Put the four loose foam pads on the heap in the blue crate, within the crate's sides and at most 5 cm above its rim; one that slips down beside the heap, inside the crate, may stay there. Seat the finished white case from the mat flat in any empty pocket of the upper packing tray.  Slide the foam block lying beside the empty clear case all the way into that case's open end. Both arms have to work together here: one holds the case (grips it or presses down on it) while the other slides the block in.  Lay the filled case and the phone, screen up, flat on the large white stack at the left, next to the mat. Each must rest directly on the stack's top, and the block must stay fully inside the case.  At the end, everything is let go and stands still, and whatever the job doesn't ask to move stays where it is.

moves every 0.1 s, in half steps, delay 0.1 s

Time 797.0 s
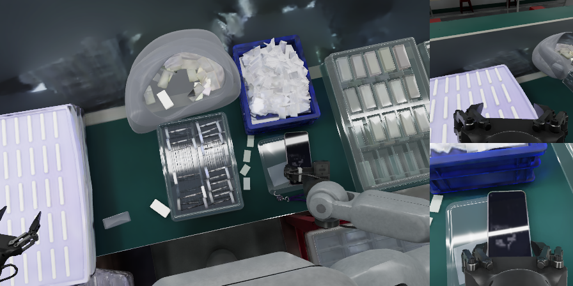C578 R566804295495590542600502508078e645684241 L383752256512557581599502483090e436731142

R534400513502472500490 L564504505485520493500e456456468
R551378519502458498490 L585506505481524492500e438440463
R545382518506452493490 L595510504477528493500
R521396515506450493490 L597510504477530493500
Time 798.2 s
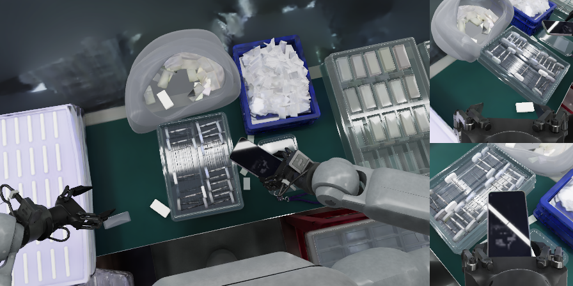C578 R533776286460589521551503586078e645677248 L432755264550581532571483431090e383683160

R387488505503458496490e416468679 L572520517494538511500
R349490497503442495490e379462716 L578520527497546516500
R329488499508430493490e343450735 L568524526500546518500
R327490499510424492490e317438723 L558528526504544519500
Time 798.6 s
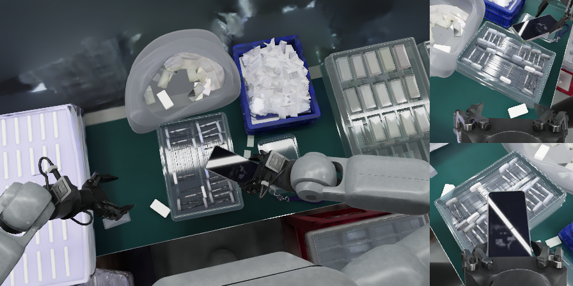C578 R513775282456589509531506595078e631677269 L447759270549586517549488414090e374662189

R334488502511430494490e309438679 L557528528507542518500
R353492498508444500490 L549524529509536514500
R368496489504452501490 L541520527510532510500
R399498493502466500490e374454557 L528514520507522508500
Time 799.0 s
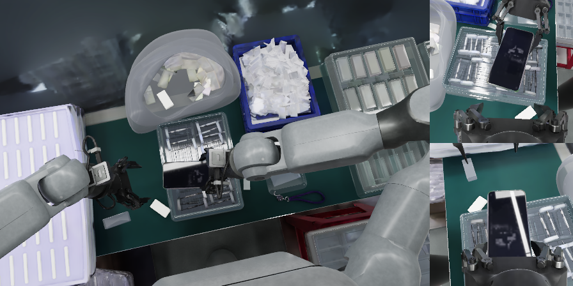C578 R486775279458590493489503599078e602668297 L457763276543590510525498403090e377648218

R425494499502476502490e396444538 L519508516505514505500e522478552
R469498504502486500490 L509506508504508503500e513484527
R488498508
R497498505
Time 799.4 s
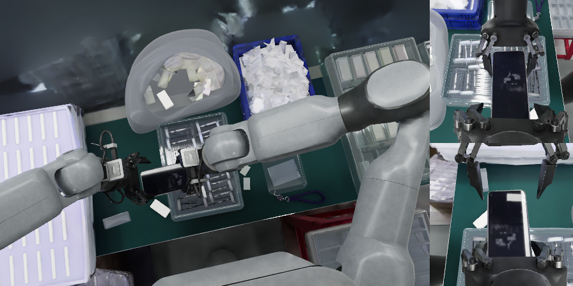C578 R477774279458590488478502598078e587662303 L460764278542591509518501402090e380645226

R497498505
R497498505
R495498505
R497498504
hold
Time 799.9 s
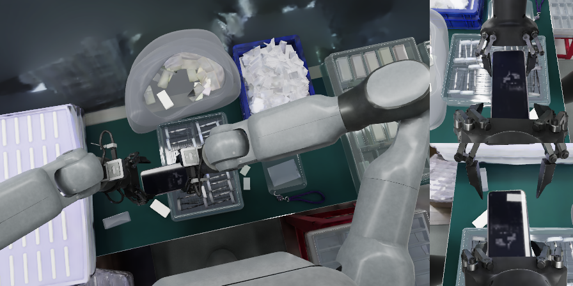C578 R477774279458590489478502598078e587662303 L460764278542591509518501402090e380646227

hold
L508516500500498500500
L516532499
L521540496498496500500
L520540500
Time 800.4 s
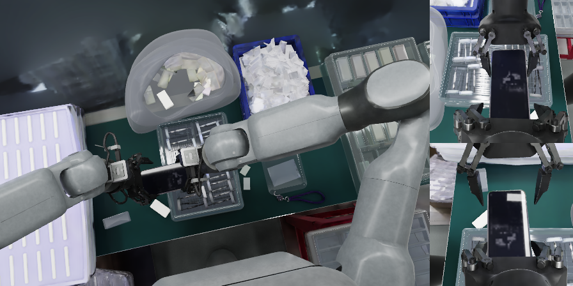C578 R477774279458590489478502598078e587662303 L462770279541590510520502402090e381648230

L516534499
L514528501
L508514502
L504504501
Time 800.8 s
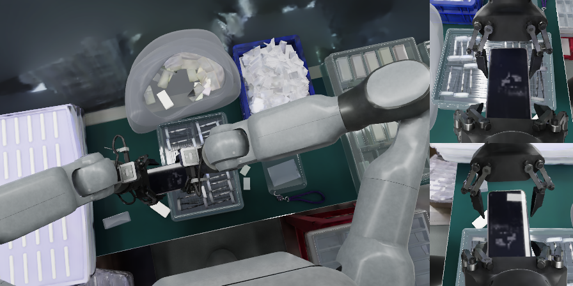C578 R477774279457590489478502598078e587662303 L465776278541591510521501402090e382651235

L502498502500500498473
L500498500500500498473
L500498500500500500481e507488508
L500498500500500500485e507488508
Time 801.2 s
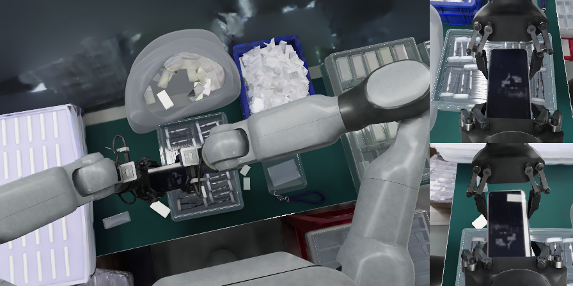C578 R477774279457590489478502598078e587662303 L465775279542590510521501402078e382651236

L500500500500500500485
L500500498500500500485
hold
hold
R500500500500502498514
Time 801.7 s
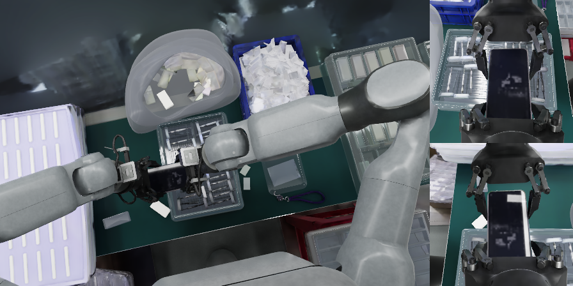C578 R476774279457590489478502598078e587662303 L465775279542590510521501402078e383650236

R500500500500502498513
R500500500502500500510
hold
R503502496
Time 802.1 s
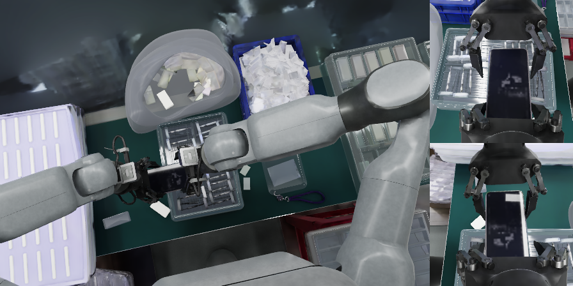C578 R476774279457590490479501598089e587662303 L464776279542590510521501402078e383650236

hold
hold
R516482501
R530460502
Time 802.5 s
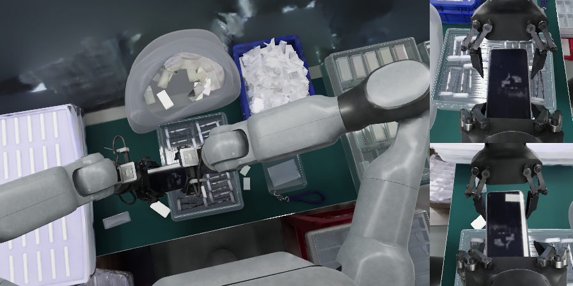C578 R478772279458590489479502598089e591658301 L465775279542590510521501402078e383650236

R569456504500506502494e564432468
R604466503500510502494e594426450
R628494504502512500488 L468500497
R624514501502514502491 L436502493
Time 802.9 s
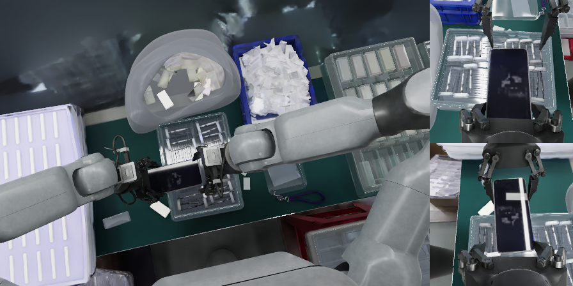C578 R495767279456589492483501598082e603652295 L463775278542590510520501402078e382650233

R618546494497516504486e597500436 L394506488
R608566494497516504490e575510446 L372506486
R601588495500514500487 L360506485
R589596494500514502491 L360506485
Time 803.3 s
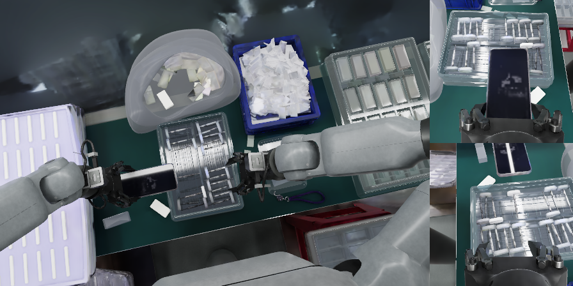C578 R515779278453588496491500600067e619654285 L440776275542590509519501402078e376649217

R584600491496514501488 L362506487
R582598490496514499492 L360506487e484530409
R563576493498510500493 L358506487e487538416
R545554491498506500500 L360506487
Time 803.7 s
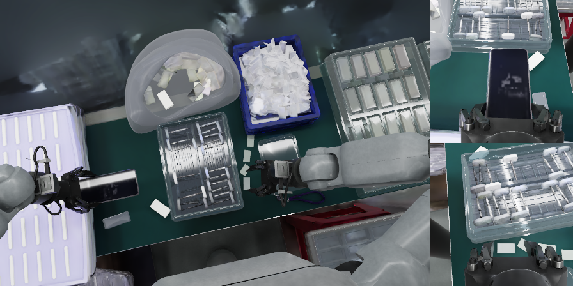C578 R529797277451587499499501600055e625661281 L413777271542590509519501402078e373653201

R523526499 L358506487
R510510500 L358506485
L368508485
L379510485
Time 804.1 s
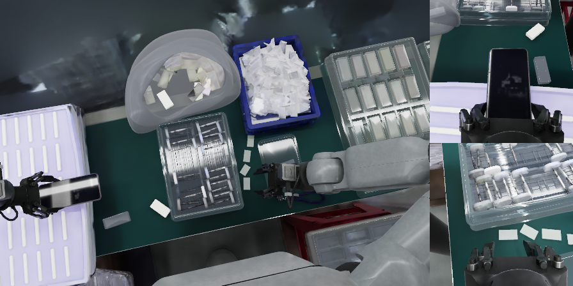C578 R532800277452587499500501600054e626663280 L385777268543590510520502402078e372656195

L403518486
L421522488
L453528492e499510522
L475532495e500510520
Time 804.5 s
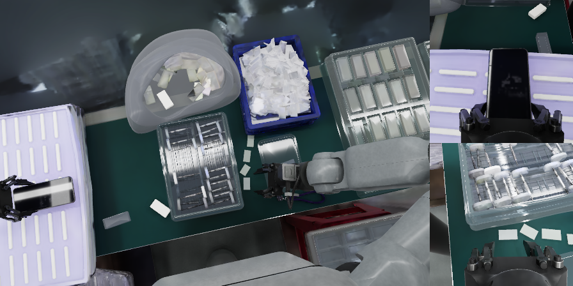C578 R532800277452587499500501600054e626663280 L372781266542590510521501402078e372657197

L493520496
L495506497
L496500499
hold
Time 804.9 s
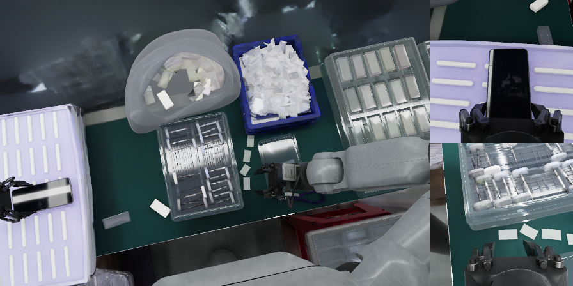C578 R532800277452587499500501600054e626664280 L371783266542590510521501402078e372658199

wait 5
R492514498 L500500500500500500514
R484526499 L500500500500500500512
R485530495 L493484496500500500510
R485528495500500498500 L483466494
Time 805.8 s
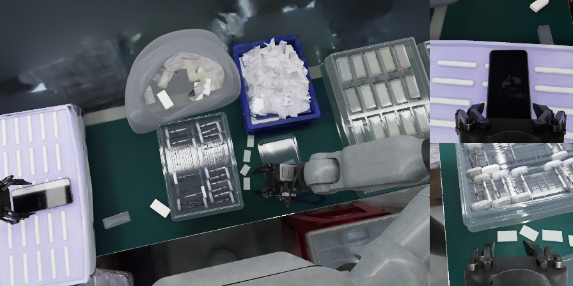C578 R530804277451587500501501600054e623666283 L371782266542590510521501402088e372658198

R491520496 L482462496
R493512494 L484466499
R496506499 L490482498
R498504500 L496496499
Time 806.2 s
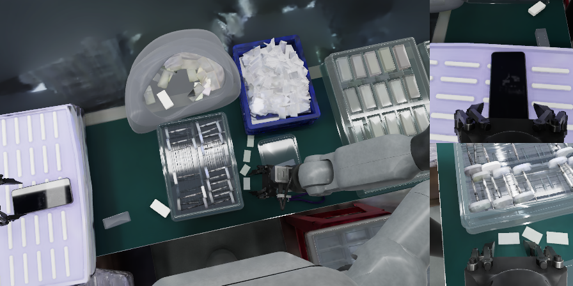C578 R528806277452588500501501600054e621668285 L368775266542590511521502402089e372658194

R500504500500500500475 L499504496
R502502500500500500475 L499502496
R504504501500500498482 L499502496
R504500501500500498493 L499502496
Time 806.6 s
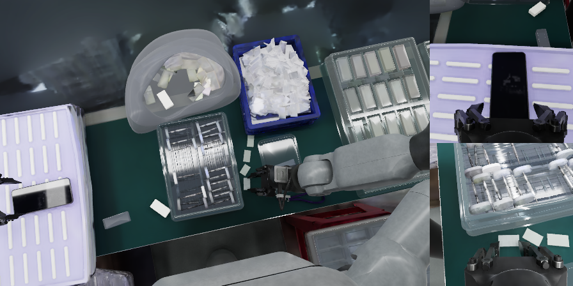C578 R528806277451587500501501600036e620669285 L368775265542590510521502402089e372658193

R504500501500500500493 L500502498
R504500499500500500493
hold
hold
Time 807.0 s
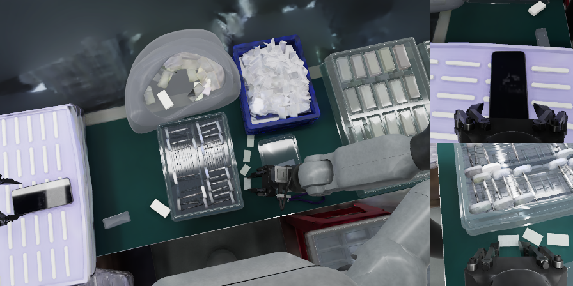C578 R528806277451587500501501600036e621668285 L368775265542590510521502402089e372658193

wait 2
R507474516 L531500498500508502500
R510446531 L562500497499516504500
R514416570 L606498500500526502490
R521400594 L631498501501532504490
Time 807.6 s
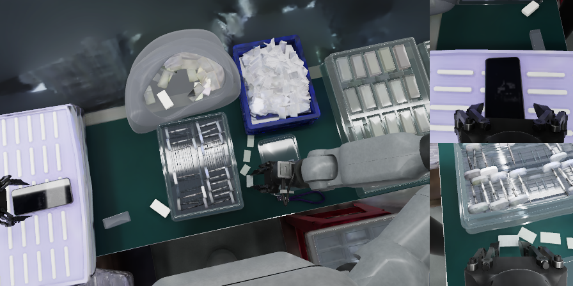C578 R531798281452588497500503600036e625662280 L378776264540592505511501401086e372658192

R527394616 L644498497501536504485
R528396618504504501490 L644498497501536504491
R531408627 L640508495499536504488
R531418633 L639516490499536504492e506478579
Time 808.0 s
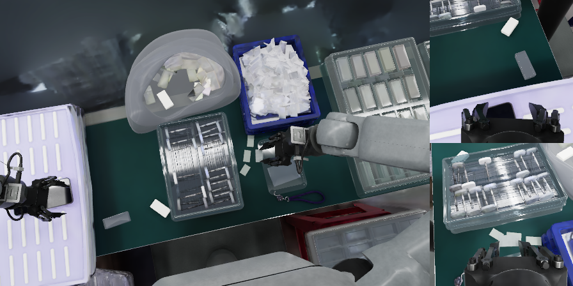C578 R537779301452588497500504600036e631652272 L405777265535593497487501401070e373654200

R538446641e490484508 L633530487501536506488e511488596
R539468645e473492529 L635538489501536504491
R540496641 L631546489499536504488
R540510633 L627550490501536504492
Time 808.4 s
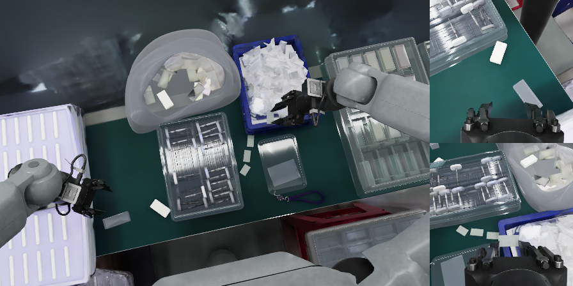C578 R546771332451587499501502600036e627649276 L434785264528595489460501408055e379652225

R532514601 L623550489501534504488
R520512570 L619548488501532504492
R506508532500500498516 L588536492502524502492e544542583
R500504512500500498516 L563524493500518500500e530536551
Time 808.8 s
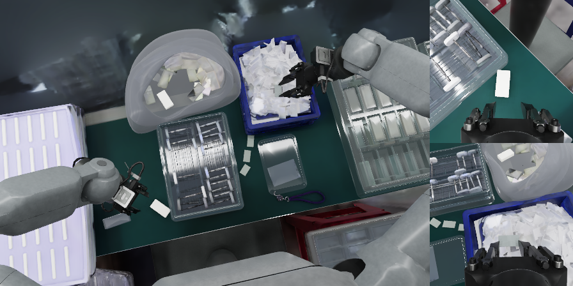C578 R550773344452588500502501600037e621650282 L454793263523596486443501418044e387656244

R496500501500500500512 L529512498500508500500
R496500499 L510504502
R496500499
hold
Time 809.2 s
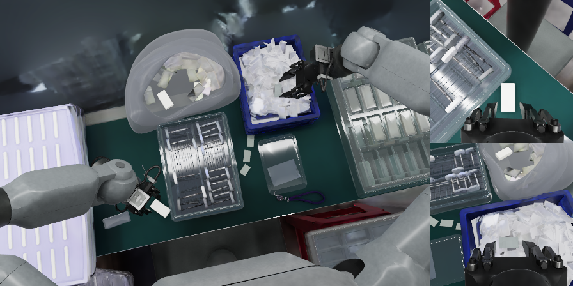C578 R549773343452588499501501600049e620650283 L457795263522596485441501420042e390659249

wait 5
R492494488500490500500
R487488475500482500500
R470488447501462496500
R459494422501448494500
R449496410501440494495
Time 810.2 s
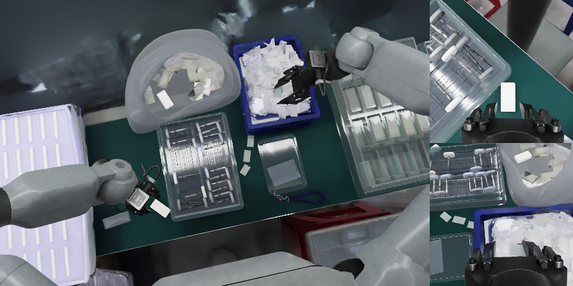C578 R544772331456589486472501596049e617647285 L457795263522596485441501420042e389660249

R450498408501438494495
R453506413503438495494
R456514419503438495500
R462530429503440495495
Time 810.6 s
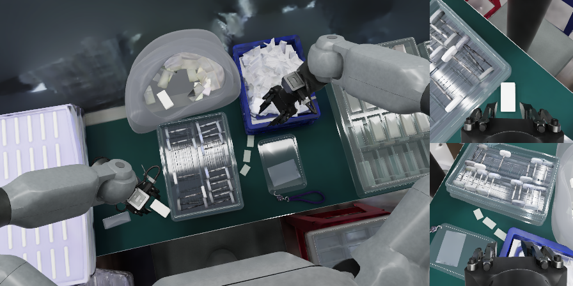C578 R537773316467591474438500579044e609645290 L457795263522596485441501420042e389660249

R466544436503438495500
R475562446503438495495
R478574457503438496500
R486586469503442496495
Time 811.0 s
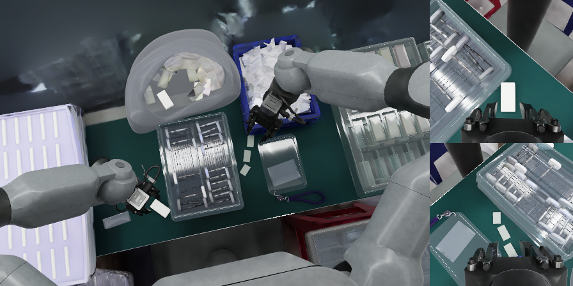C578 R533784306483592465410500544039e595648298 L457795263522596485441501420042e389660249

R489592475505444497500
R492572482503458496500
R493550486500472498500e466542515
R496524497500486498500e491526506
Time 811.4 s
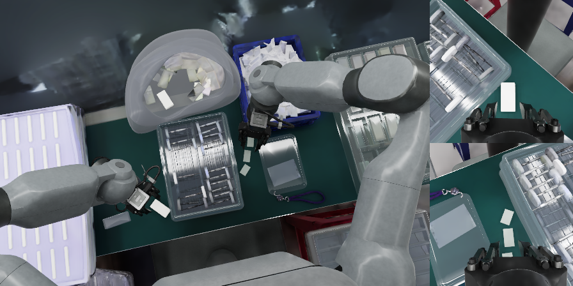C578 R531798303496593465401501515036e584656304 L457795263522596485441501420042e389660249

R500508498
hold
hold
hold
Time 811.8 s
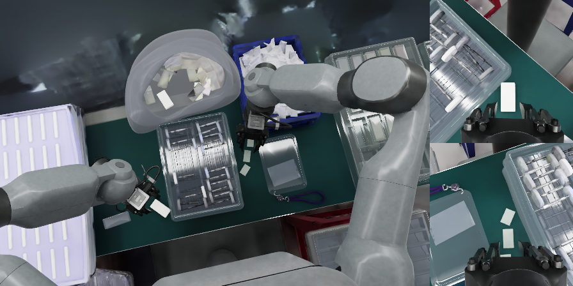C578 R532800303497593464401502513036e583659304 L457795263522596485441501420042e390661250

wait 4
R498514498 L505516497
R497530493 L507532495500498500500
R499534487 L508540491
R499530487500500502500 L508540493
R499520494 L507534495
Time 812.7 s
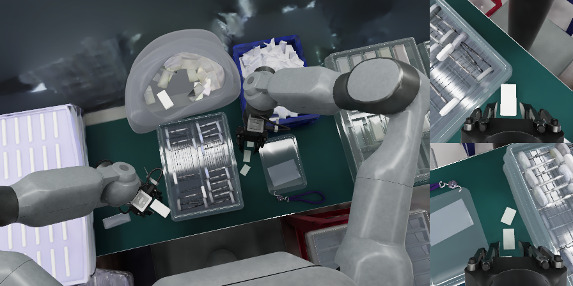C578 R531805301496593464401501513036e582662305 L459803262522596485441501419042e391665252

R501512494 L505528495
R500506498 L504516499
R500504498 L502506498
R500504498500502498475 L500500502500500502467
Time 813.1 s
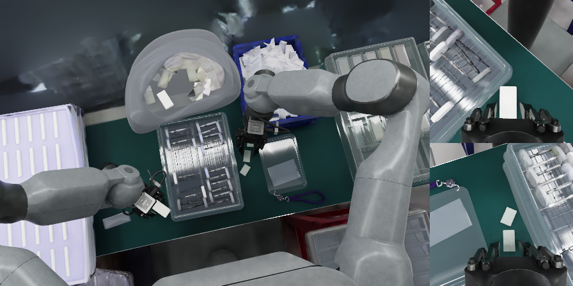C578 R531806301496593464401501513036e582663305 L460805261522596485441501419042e393668253

R500504498500502498475 L500500500500500502467
R498504498500500500482 L500500500500500500478
R500502498500500500493 L500500498500500500492
R500502498500500500493 L500500498500500500492
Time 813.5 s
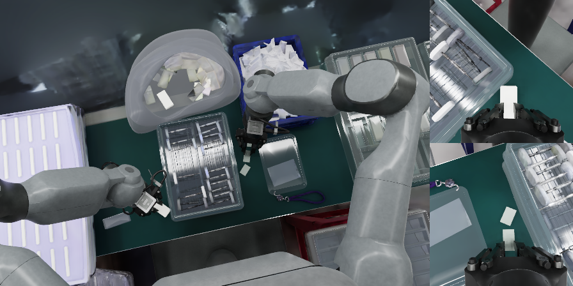C578 R531806301496593465401501513018e582663305 L460806262522597485441501419018e392667253

R500502498500500500493 L500500498500500500492
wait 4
R505474505500506500490 L489488504
R510446512500512500490 L478476508
R519408535502522500490 L479478514500484500490
R526386550502532500490 L485486515500470500490
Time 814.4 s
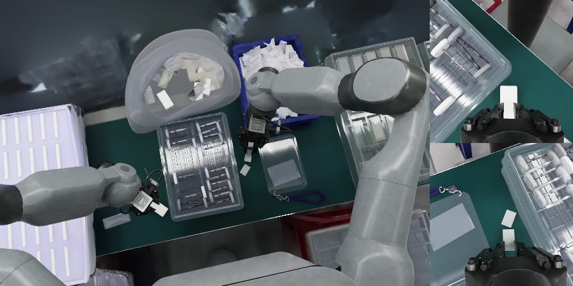C578 R533797302494593464402502521018e587657302 L457802263522597486445500416018e390666250

R532380562504538501490 L484492517500458500490
R536382565504540501490 L481496521500448498490
R547400577502542500490 L479500520500444498490
R557418591502544502490 L481502521500446500490
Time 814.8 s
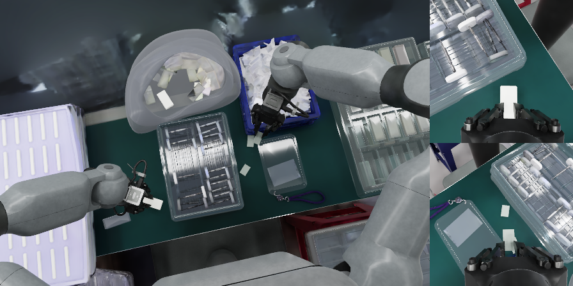C578 R539775313485593467412502547018e600646296 L452802266526596495478500402018e384667241

R567458608504542501490e548502473 L483504521500448500490
R574488616504542501490 L483508521500446500490
R571510609502540500490 L487516516500460500490
R571518601500536500490 L492522511500476498490
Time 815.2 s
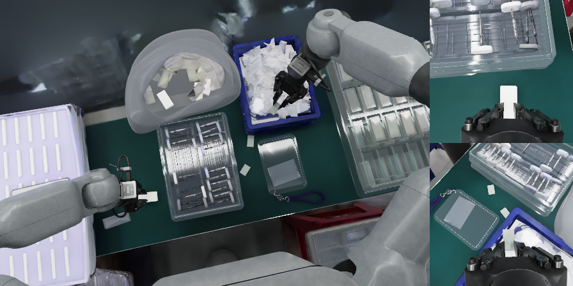C578 R552771334476593474429501570018e607646292 L449803269526597504514500401018e380671234

R552518574500526500490 L494514507500488500490e507494516
R538514553500518498490 L495504503e509480524
R515506524500508500517 L497498505
R502500509500502500517
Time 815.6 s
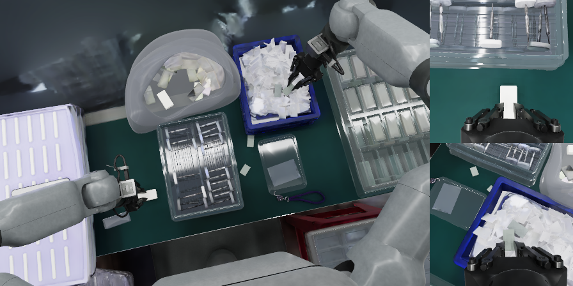C578 R560774345473594478439501580025e606651294 L448805269525597505519500402018e381671236

R496498501500500500513
R498498502
hold
R498498502
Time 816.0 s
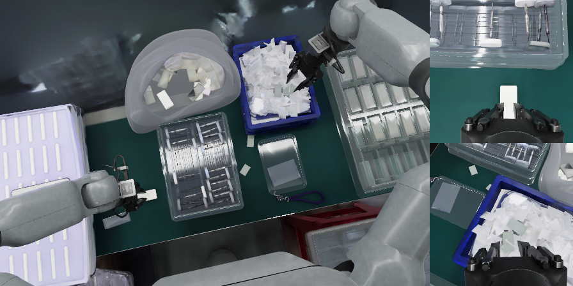C578 R559774345473594477439502579033e606651294 L448805270526597505519500402018e381671236

hold
hold
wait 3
R491494484500498500500 L500500498500500500517
R482490468500496500500 L500500498500500500517
